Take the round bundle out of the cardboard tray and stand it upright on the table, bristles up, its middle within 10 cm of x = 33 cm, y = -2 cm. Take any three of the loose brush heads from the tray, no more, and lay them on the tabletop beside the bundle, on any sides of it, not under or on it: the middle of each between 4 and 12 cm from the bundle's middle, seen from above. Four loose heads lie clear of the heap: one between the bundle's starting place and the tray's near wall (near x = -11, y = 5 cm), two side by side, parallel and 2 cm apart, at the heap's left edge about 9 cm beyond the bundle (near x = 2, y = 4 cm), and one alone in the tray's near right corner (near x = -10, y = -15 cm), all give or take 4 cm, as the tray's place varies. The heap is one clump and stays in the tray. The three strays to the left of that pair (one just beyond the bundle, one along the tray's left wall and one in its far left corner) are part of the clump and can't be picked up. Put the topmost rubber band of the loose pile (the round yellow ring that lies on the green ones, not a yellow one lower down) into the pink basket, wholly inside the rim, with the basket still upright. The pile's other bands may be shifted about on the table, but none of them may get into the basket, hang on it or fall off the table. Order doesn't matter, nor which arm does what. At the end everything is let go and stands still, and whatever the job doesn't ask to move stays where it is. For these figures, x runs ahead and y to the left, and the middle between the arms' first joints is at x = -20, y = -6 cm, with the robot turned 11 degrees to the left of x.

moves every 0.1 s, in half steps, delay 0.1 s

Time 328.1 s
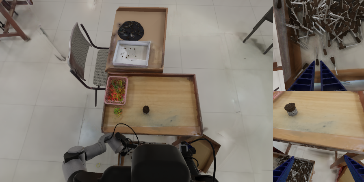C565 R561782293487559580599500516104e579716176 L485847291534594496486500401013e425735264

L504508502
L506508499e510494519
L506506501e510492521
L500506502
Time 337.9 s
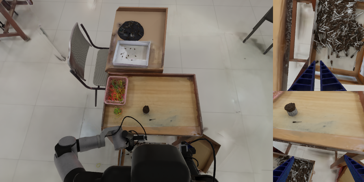C565 R561782293487559580599500516104e579716176 L494817295534594503509500400012e417723273

L487538477
L485540477500502500500
L487554477
L478570464
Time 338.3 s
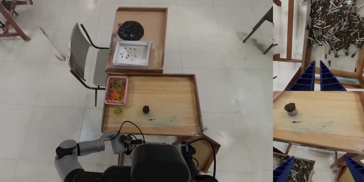C565 R561782293487559580599500516104e579716176 L492825292534594504508501400012e417726269

L487566473498502502500
L492558483
L495548490e518524480
L493540491e514520480
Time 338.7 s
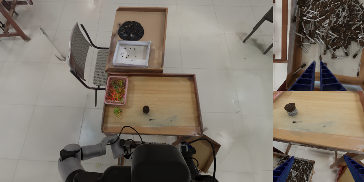C565 R561782293487559580599500516104e579716176 L491837287534594502506500400012e420731266

L495532492
L498518498
L498514496
L502516498
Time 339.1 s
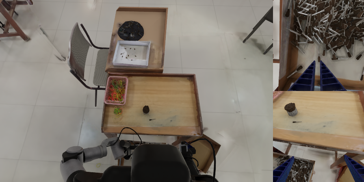C565 R561782293487559580599500516104e579716176 L490842287533594503507500400012e422734263

L500518496
L500514496
L500512496
L500512498
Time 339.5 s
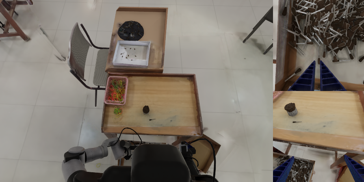C565 R561782293487559580599500516104e579716176 L491845287533594503507500400012e424735263

L500514498
L500512498
L500506498
hold
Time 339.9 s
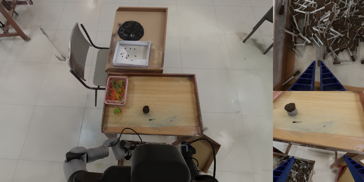C565 R561782293487559580599500516104e579716176 L491847286533594503507500400012e426735263

hold
hold
L502504498
L504508498
L504508498
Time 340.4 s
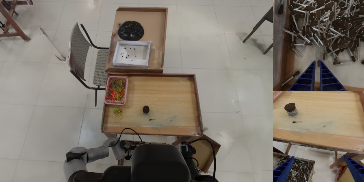C565 R561782293487559580599500516104e579716176 L491848286533594503507500400012e426736263

L502508498
L504508498
L504506498
L502504498
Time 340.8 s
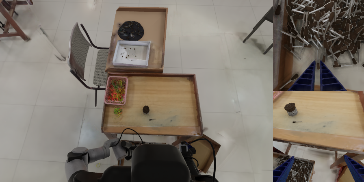C565 R561782293487559580599500516104e579716176 L492849286533594502507500400012e428736263

L500504498
L500506498
L500506500
L500504500
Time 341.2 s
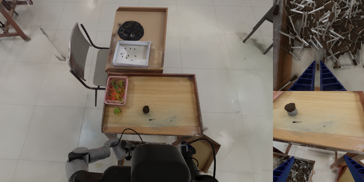C565 R561782293487559580599500516104e579716176 L492850286533594502507500400012e428737263

L500500500
L500500500
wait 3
L500502500
L500502500500500500487
L500502500500500500487
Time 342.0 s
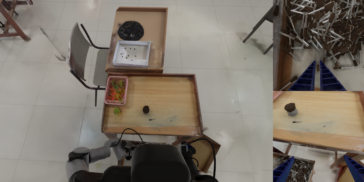C565 R561782293487559580599500516104e579716176 L492850286534594503507500400008e429737263

L498502496
L498502496
L498502496
L498502496
L498494496
L496488496
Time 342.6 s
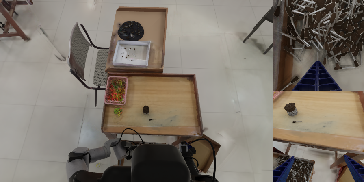C565 R561782293487559580599500516104e579716176 L492850286534594503507500400002e428737263

L496472498
L496460500
L500472502
L502490502
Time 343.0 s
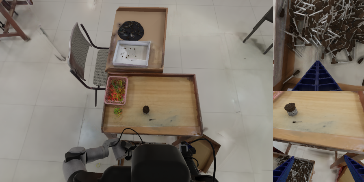C565 R561782293487559580599500516104e579716176 L492845286533594502506500400002e425735263

hold
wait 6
L496476502
L494452503500498500498
L504422518
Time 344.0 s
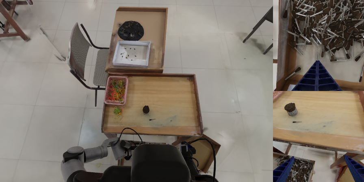C565 R561782293487559580599500516104e579716176 L491841286533594502507500400002e422733264

L511406527500498498498
L519400542502496498498
L519404544
L521406550502498498498
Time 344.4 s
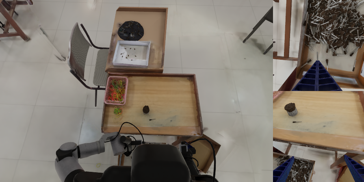C565 R561782293487559580599500516104e579716176 L492823292533594503510500400002e417727268

L520406552e499474530
L526412558502496498498e510478533
L531418565
L533442565502498498498
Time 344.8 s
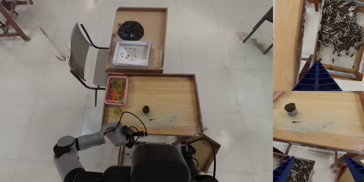C565 R561782293487559580599500516104e579716176 L497802304534594504513499401002e418721276

L533464565502498500498
L528476557
L533486561500496500498
L535498565
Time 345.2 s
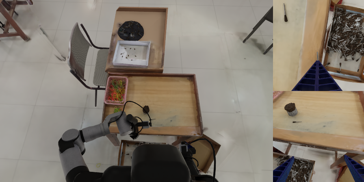C565 R561782293487559580599500516104e579716176 L504797317534594505515500401002e426718284

L535502563
L530508557500496500498
L523516548e547510509
L518518538e541510506
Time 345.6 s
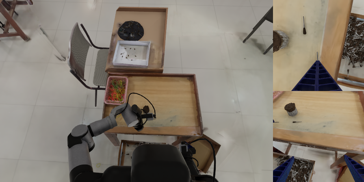C565 R561782293487559580599500516104e579716176 L509798327534594505516500401002e435717288

L515516529
L515512525
L510512517
L505514510
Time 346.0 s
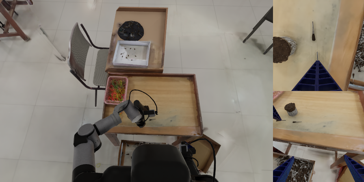C565 R561782293487559580599500516104e579716176 L512801333533594505516500401002e442719289

L505514506
L504512504
L504510504
L504510504
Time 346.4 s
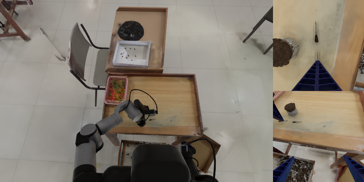C565 R561782293487559580599500516104e579716176 L513804335533594506517500401002e445719289

L504510504
L504508504
L504504502500500500514
L504502500500500500511
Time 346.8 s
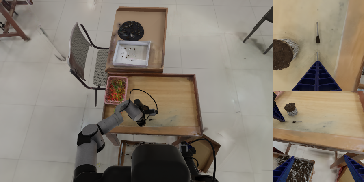C565 R561782293487559580599500516104e579716176 L513805335533594505517500401003e446719289

L502502498500500500507
hold
hold
hold
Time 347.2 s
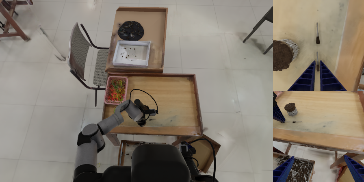C565 R561782293487559580599500516104e579716176 L513805335533594506517500401012e446719289

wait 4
L499476490500504500500
L496454478498510500500
L482456462498514498500
L471468451498514498500
L464480442498514500500
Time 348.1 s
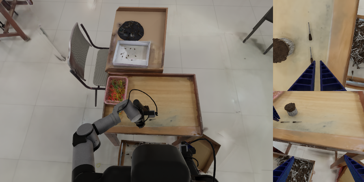C565 R561782293487559580599500516104e579716176 L509798328534594501509498400012e438718289

L466488441498514500500
L461498440496514500500
L459500438496514500500
L476500462498508500500
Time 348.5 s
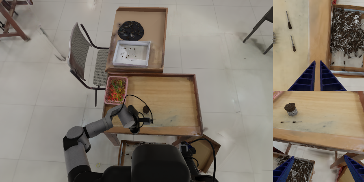C565 R561782293487559580599500516104e579716176 L503796318534594497500497400012e428718285

L480508462498508500500e476512478
L470514449498512500500
L461518438498512500500
L480508464500508500500
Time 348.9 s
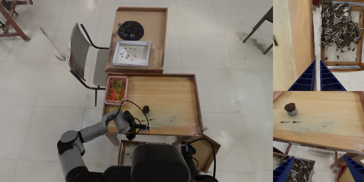C565 R561782293487559580599500516104e579716176 L497798308533594493493495400012e421719280

L484516462498508500500
L479526452498512500500
L469536439496512502500
L484518465498508500500
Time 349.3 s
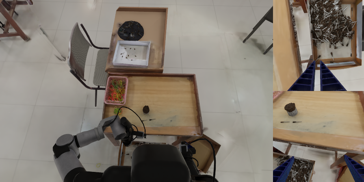C565 R561782293487559580599500516104e579716176 L492804297532594489485494401012e416720275

L486522465498508500500
L483534456498510500500
L477546440496512500500
L486526467498506500500
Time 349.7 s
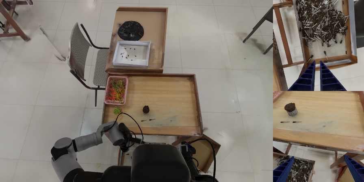C565 R561782293487559580599500516104e579716176 L489809290531594486479493402012e414722272

L486526465498506500500
L483536458500510500500
L477546440496512502500
L486526467498508500500
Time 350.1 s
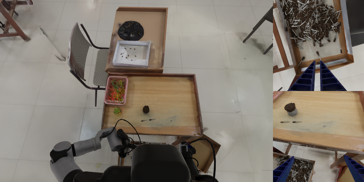C565 R561782293487559580599500516104e579716176 L486816281530594484473492404012e412724267

L486526467498508500500e498514478
L483538458498510500500e497516474
L480546442496510500500
L486526467498506502500
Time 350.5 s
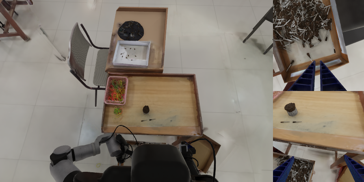C565 R561782293487559580599500516104e579716176 L483823273529594480467491406012e411726263

L488528467498508502500
L488540459498512500500
L480548444496512500500
L487528469498506500500
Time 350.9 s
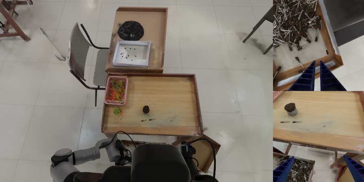C565 R561782293487559580599500516104e579716176 L480830265527593477460489409012e412728260

L494532479498504500500e509502511
L498542482e518506516
L492544479498504502500
L494536485
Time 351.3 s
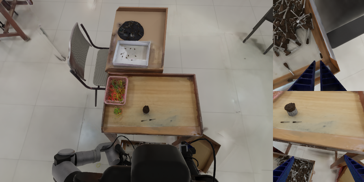C565 R561782293487559580599500516104e579716176 L479838259527593475457488410012e414730260

L497528490
L497524492e514502515
L500520496e515498523
L500516500
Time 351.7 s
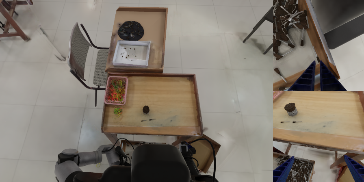C565 R561782293487559580599500516104e579716176 L479844257526593475457488411012e417731261

L500512500
L500512502
L500512500e512498517
L500512498e512496521
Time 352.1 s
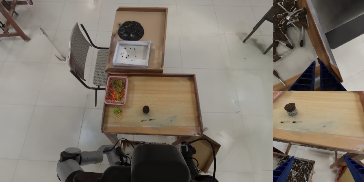C565 R561782293487559580599500516104e579716176 L479846257526593475457488411012e418732262

L498510502
L498504502
hold
hold
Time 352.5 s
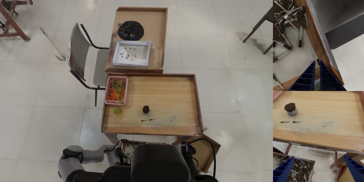C565 R561782293487559580599500516104e579716176 L479848257526593475457488411012e420732264

hold
L504504500
L506506497
L506506497
L504506498e512498515
L506508497e514498517
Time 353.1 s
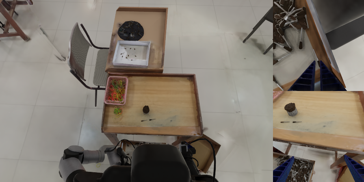C565 R561782293487559580599500516104e579716176 L480849256526593475457488410012e421732265

L502506500
hold
L500504500
L502504500
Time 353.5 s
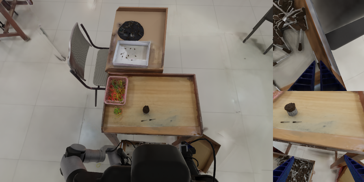C565 R561782293487559580599500516104e579716176 L480850256526593475457488411012e423732266

L502504500e509496513
L500504500e509496513
L500500500
hold
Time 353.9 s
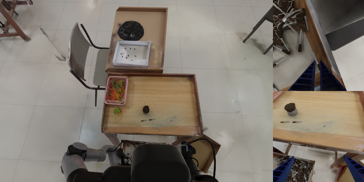C565 R561782293487559580599500516104e579716176 L481850256526593474457488411012e424732268

hold
hold
L500502500
L500504500
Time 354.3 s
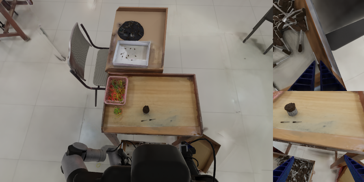C565 R561782293487559580599500516104e579716176 L481850256526593475457488411012e424732268

L500504500500500500487
L500502500500500500487
hold
hold
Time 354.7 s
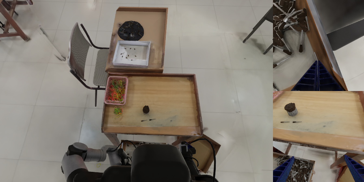C565 R561782293487559580599500516104e579716176 L481850256526593475457488411004e424732268

hold
L496494498
L496488498
L496472502
L499458506
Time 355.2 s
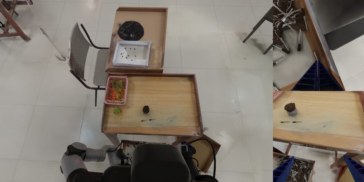C565 R561782293487559580599500516104e579716176 L480848256526593474457487411004e423731268

L501472506
L504492504
L500500502
hold
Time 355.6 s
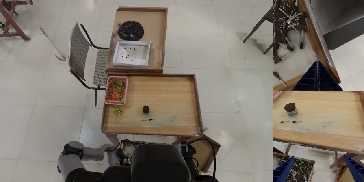C565 R561782293487559580599500516104e579716176 L480844256526593475457488411004e419728269

L499472508500494500496
L498444516502488500496
L507422546504486498496
L515412565504484498496
L520416588506482497496
